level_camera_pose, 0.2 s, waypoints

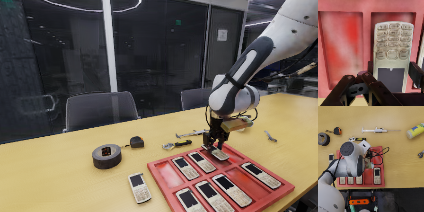R 259 417 618, 0 100 -1, -90 -1 -43, 55. Camera 473, 0 31 95, 100 0 0
R565604404500600499410499457055

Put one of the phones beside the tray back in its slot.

R565607402499600499409499458042
